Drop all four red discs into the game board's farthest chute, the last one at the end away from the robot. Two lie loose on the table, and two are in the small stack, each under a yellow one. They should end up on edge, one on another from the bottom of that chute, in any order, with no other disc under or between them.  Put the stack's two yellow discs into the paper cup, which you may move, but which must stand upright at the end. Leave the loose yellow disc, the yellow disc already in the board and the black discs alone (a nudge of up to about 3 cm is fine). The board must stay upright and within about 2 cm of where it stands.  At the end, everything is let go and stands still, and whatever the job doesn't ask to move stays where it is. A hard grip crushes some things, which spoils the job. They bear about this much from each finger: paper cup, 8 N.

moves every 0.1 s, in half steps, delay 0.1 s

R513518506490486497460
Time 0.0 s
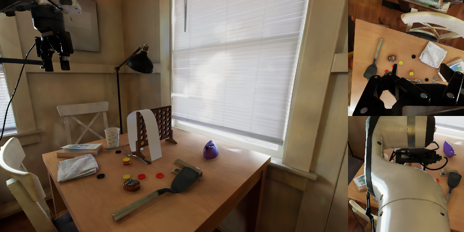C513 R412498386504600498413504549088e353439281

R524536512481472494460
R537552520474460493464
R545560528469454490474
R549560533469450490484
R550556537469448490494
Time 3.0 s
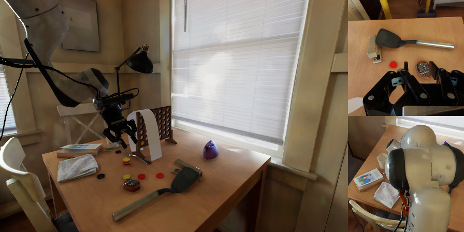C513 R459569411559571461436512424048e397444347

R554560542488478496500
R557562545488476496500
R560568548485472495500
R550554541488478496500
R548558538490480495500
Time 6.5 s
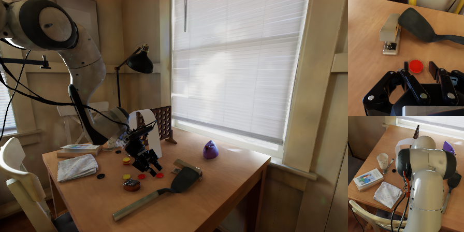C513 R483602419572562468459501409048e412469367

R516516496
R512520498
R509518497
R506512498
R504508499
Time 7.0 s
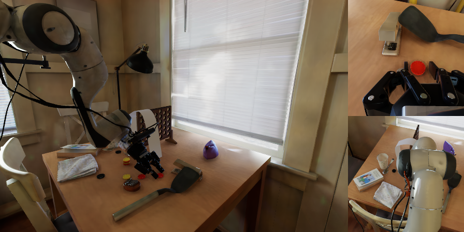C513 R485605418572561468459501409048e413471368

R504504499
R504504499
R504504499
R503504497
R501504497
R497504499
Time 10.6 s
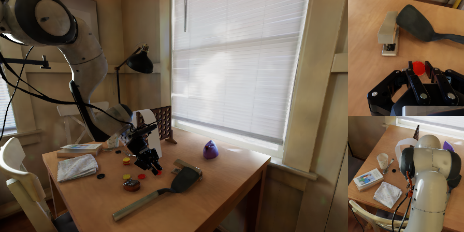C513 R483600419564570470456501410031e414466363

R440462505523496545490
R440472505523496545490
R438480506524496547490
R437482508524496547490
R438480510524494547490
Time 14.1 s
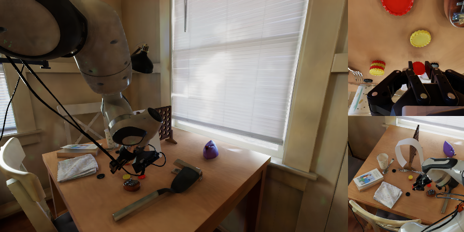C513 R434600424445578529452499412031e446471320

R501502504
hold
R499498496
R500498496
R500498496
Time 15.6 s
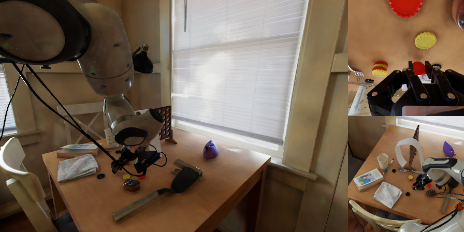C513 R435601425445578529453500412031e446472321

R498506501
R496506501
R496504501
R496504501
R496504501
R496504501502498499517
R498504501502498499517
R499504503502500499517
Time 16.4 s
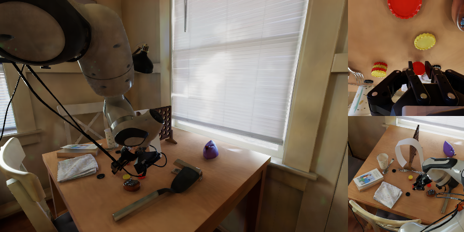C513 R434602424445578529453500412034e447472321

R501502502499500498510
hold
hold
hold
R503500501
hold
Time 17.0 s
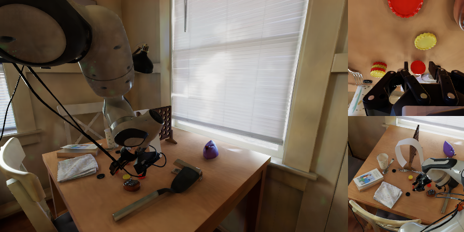C513 R434602425444578529454500411048e447473321

hold
hold
R502486499493516498508
R502472499486530497508
R499468498481542494506
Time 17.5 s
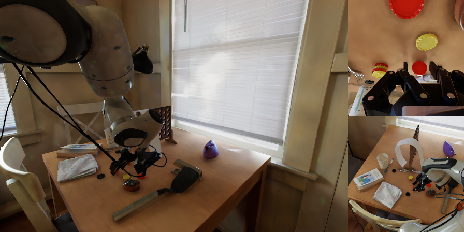C513 R435602425446579530451499413053e446472322

R494466496476546494500
R489468493474548493500
R489472489473550491500
R493478486473550491500
R496484482471552491500
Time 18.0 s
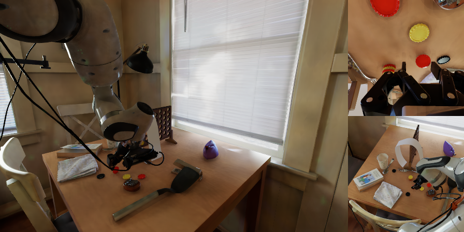C513 R435599428458584534429492431056e440464325

R497486482471552491500
R498486484473552491500
R497486486473552491500
R497486486474552493500
R497486486474554493500
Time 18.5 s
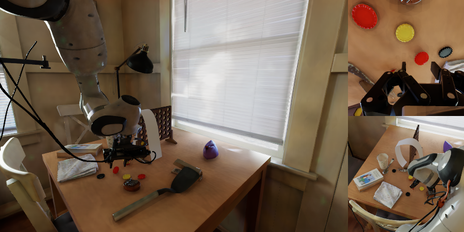C513 R435598428472591531411487457056e430456333

R499486485474554493500
R496488484474554493500
R496488484476554492500
R494490485476554492500
R494490485476554492500
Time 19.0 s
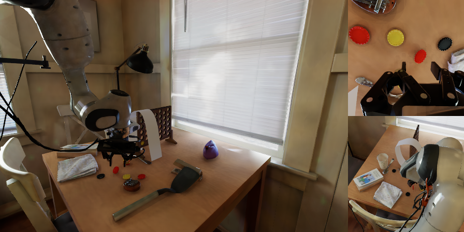C513 R436598429486596523401488489056e417451343

R494494485476552492474
R494496483475552495474
R496498482475552495477
R496500482473552497487
R498506484475546496500
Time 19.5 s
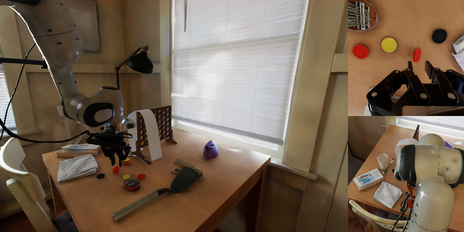C513 R436597429497599513403494522031e406448349

R498514484478540498500
R500520483480536499500
R500522483483528500500
R501522485485518501500
R501520487490510502500
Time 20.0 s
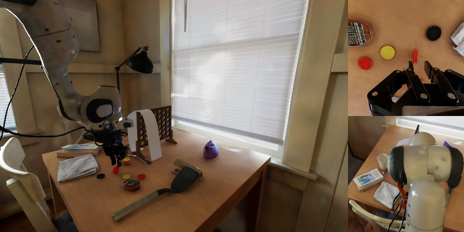C513 R436598429502600504410500543030e400449353

R501520487491506503500
R501518487493506503500
R500518487493504503500
R499516492494504502500
R498512494
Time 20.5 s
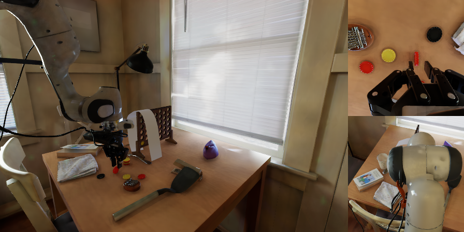C513 R436599427502600502411501546030e400449354

R499506498
hold
hold
R500496500
hold
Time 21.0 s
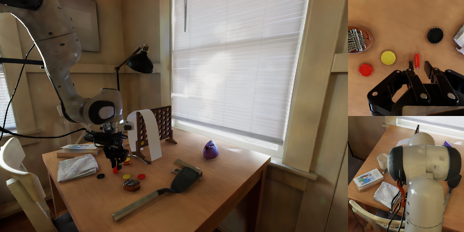C513 R436601427501600500411501547030e401450355

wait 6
R500496494
R500496489
R500496489
R500496489
R500496489
R500496489
R498496490500498500470
R500496494500498500470
R500496496500498500474
R499496498500498500483
R500498500501498502493
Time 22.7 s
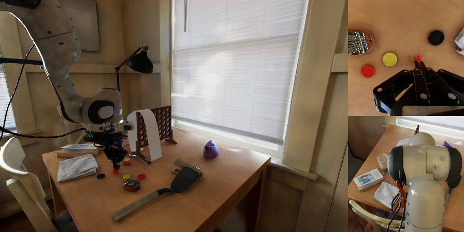C513 R436600426501600500411501547006e401450354

R500500500501498502495
R500502500501498502495
R497502503501498502495
R495502504
R495502504
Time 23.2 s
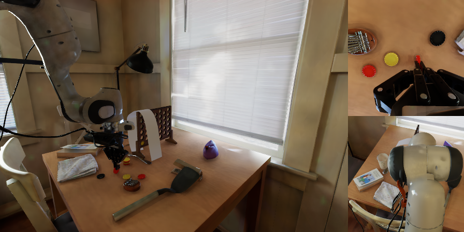C513 R437600425501600500411501546006e401449353

R497502503
hold
R503464503
R508426505
R525392514502502499495
R541368523
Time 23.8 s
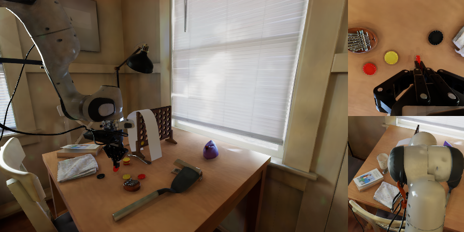C513 R437596426501600500411501545006e400448351

R557362532504504499495
R565366538506504498495
R571372542506504498495
R574378543
R575384551506504498495
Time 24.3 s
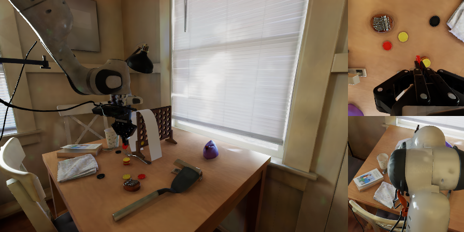C513 R448571431504600503411502546006e397441342

R576388561509504495495
R576398578512506493495
R574406590516506492495
R566424593515506490495
R560444593515508490495
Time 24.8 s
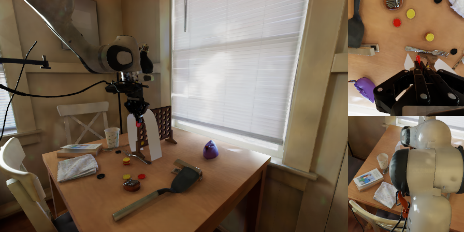C513 R462548442509599511413503549006e397440339

R554462593515508490495
R542486572511508494495
R541490581514510493495
R542490591517512489495
R545484605520512486495
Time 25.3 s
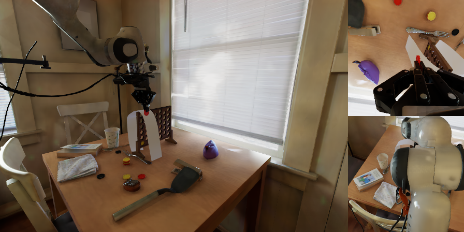C513 R469539453514597519414503551006e399442342

R534492586515510490495
R533494590515510488495
R538494597518512485495
R543490610521514482495
R535498589516510486495
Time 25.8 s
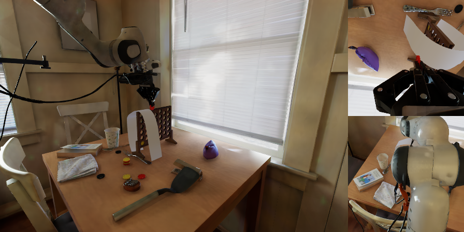C513 R474534466521593529416501555006e401445347

R535500594516510486495
R539498599519512482495
R543494610522512479495
R532500591517510483495
R531500595518510485495
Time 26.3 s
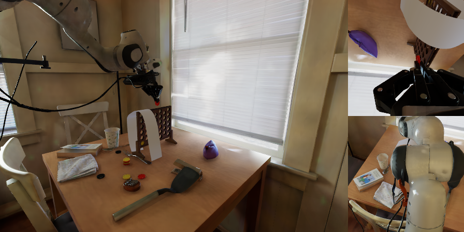C513 R479531480530587539419501559006e403450353

R533496601519510482495
R539492611523512481495
R539496616523512481495
R536500613523510481495
R532504603519508482495
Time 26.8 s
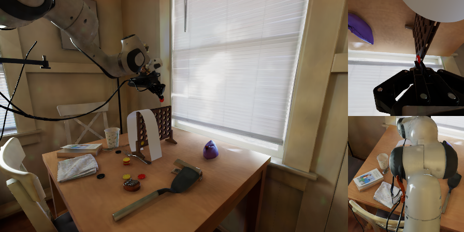C513 R484529493538580547423500563006e404457361

R528506592517508483495
R522512577512506487495
R518516566510504488495
R515518556507504489495
R512518549507502491495
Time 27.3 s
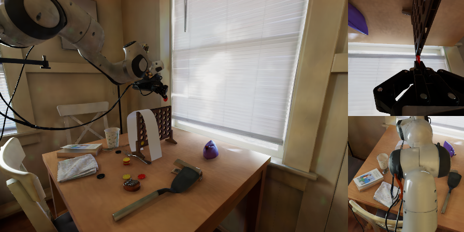C513 R489529503544574551425499566006e406466368

R509518546505502492495
R506518545505502492495
R505518543505502492495
R505518541505502492495
R502514535505502492495
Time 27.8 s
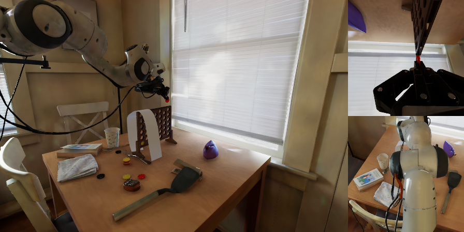C513 R491532507545573551425499566006e407471371

R499510532504502492495
R496508529504502494495
R495506525504502494495
R494508524502500495495
R494508524502500495495
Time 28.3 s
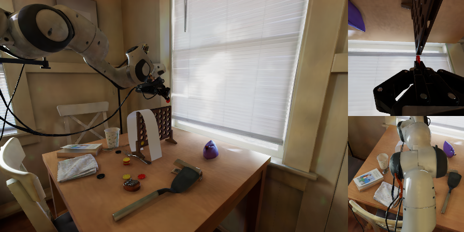C513 R492532508546572552426499567006e408473372

R493508522502500495495
R496506517
R499504509
hold
R506496498
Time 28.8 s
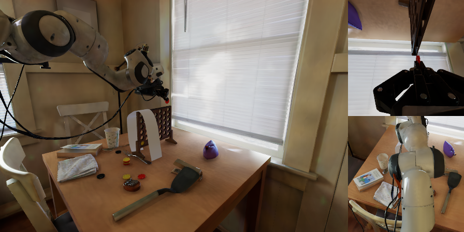C513 R491534512547571553425500567006e407475374

R505496496
R500498496
R499500496
R499502496
R499502496
R499502496
R499502496
R499502496
R499504498
R501508502
R501510502
R501512502
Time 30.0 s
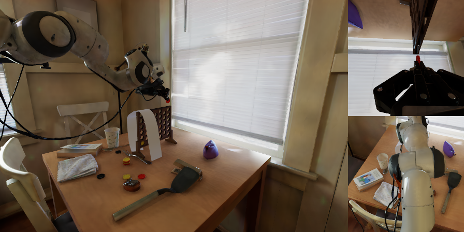C513 R492533511548570553426500567006e407476374

R499514503
R500512504
R500512504
R500510504
R500510504
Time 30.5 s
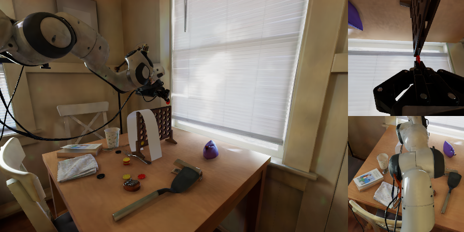C513 R492535511548571552426500567006e408476374

R500510504
R500510504
R500510504
R500510504
R500510506
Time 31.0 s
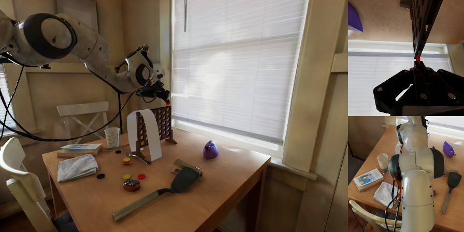C513 R492537511547571552426501567006e408477375

R500512506
R500514506
R500516506
R500518506
R500518504
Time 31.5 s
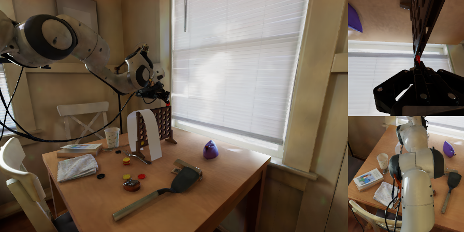C513 R492538511547571552426500567006e408477375

R500518504
R499518503
R499518503
R499518503
R501518502
R501518502
